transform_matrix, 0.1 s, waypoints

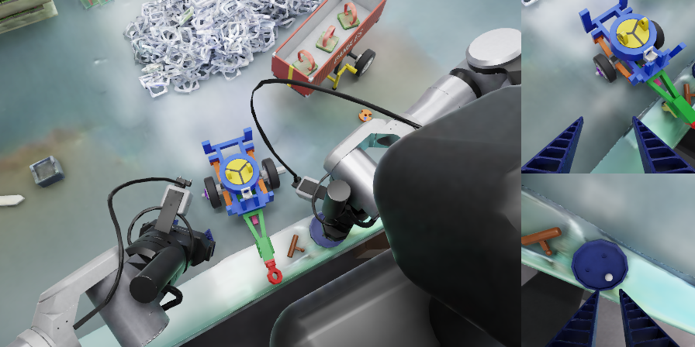R 192 -103 51, 0 0 -100, 50 -87 0, 27. L 312 185 153, 40 -41 -82, -71 -71 0, 65. Camera 92 151 918, 31 -17 -94, -48 -88 0
right matrix: 0.868 0.496 0.001 0.192 0.496 -0.868 -0.003 -0.103 -0.001 0.003 -1.000 0.051; gripper: 0.027
left matrix: 0.582 -0.706 0.404 0.312 -0.578 -0.708 -0.405 0.185 0.572 0.002 -0.820 0.153; gripper: 0.065

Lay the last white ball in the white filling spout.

right matrix: 0.876 0.483 0.005 0.191 0.483 -0.876 0.001 -0.103 0.005 0.002 -1.000 0.050
left matrix: 0.580 -0.706 0.406 0.312 -0.577 -0.708 -0.406 0.185 0.574 0.002 -0.819 0.152
